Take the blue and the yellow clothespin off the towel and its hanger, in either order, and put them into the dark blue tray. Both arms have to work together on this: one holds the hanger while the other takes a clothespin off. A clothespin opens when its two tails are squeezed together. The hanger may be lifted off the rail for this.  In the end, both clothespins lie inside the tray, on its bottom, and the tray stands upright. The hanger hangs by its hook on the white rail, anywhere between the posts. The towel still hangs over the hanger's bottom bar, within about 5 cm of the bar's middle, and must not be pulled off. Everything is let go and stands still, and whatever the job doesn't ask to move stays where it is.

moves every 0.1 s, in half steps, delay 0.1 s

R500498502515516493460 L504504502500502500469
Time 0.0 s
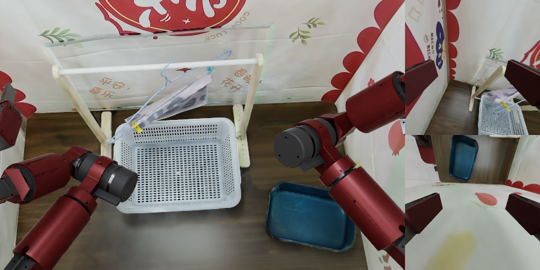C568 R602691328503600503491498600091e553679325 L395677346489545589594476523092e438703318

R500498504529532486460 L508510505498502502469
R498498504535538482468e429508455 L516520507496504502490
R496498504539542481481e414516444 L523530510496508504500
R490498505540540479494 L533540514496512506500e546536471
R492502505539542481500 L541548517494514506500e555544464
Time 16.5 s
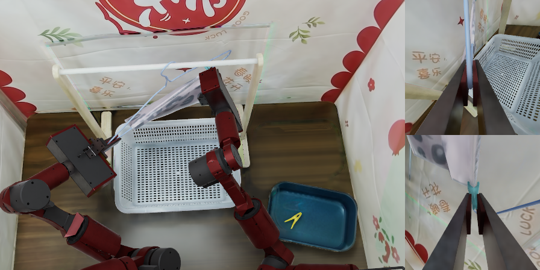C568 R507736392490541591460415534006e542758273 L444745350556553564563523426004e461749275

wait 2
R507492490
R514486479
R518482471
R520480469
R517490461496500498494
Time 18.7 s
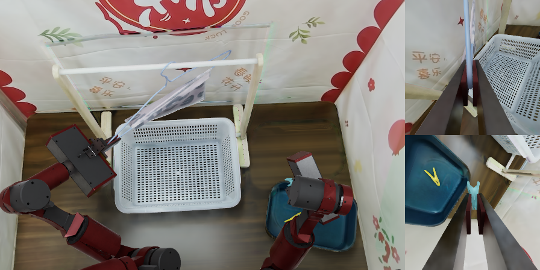C568 R563762324494594535460466585007e540759266 L444745350556553564563523426004e461749275

R581564430465510514494e528506528
R573566437469508512494e525508510
R549578455479506509494
R530586472490504503494
R513578481e485508433
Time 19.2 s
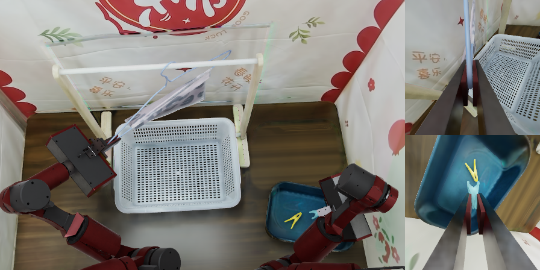C568 R581784309485598510469486594006e547762267 L444745350556553564563523426004e461749275

R507570488e480500440
R500552494
R500538496
R500518498
R500504498
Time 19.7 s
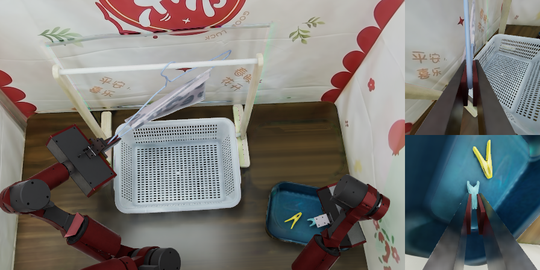C568 R582796307485599509469487594006e545764256 L444745350556553564563523426004e461749275

hold
hold
R500500500500500500539 L500500500500500500517
R500498500500500500539 L498498500500500500517
R500498500500500500519 L498498500500500500530
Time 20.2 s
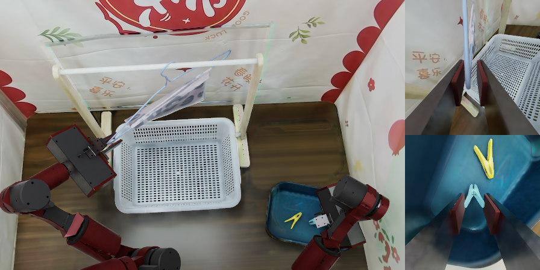C568 R582796307485598509469487594035e545764255 L444745350556553564563523426018e461749275

R500498500 L500500498500500500525
R498482506 L496488496500500500521
R493468510 L492476493500500500515
R487442519 L491464489
R482418527 L487454487
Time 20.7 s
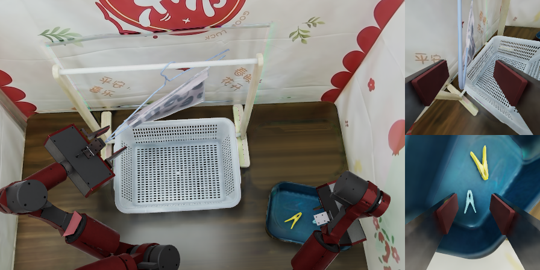C568 R581790309485599509469487594045e545762260 L444742349556553564563522426061e461748277

R482412531e478452589 L487450487
R482412533e474442586 L487452487
R482432523 L489460489
R491454515 L491468491
R497478508 L494484496
